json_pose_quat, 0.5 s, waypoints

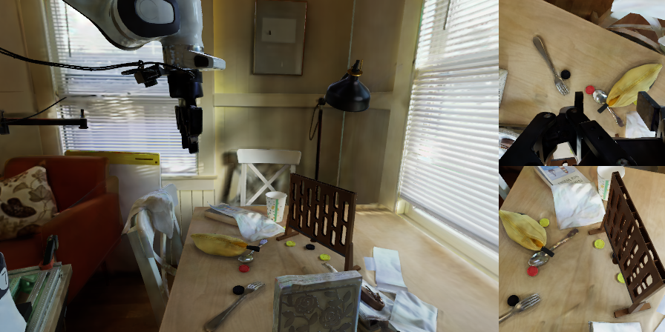R 389 142 379, 4 1 -100, -7 100 1, 57. Camera 258 -513 488, 39 89 -23, 92 -39 2
{"arm": {"position": [0.389, 0.142, 0.379], "rotation": [0.021, -0.037, 0.999, 0.004], "gripper": 0.057}}

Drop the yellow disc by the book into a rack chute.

{"arm": {"position": [0.446, 0.203, 0.290], "rotation": [-0.007, 0.280, 0.958, 0.059], "gripper": 0.051}}
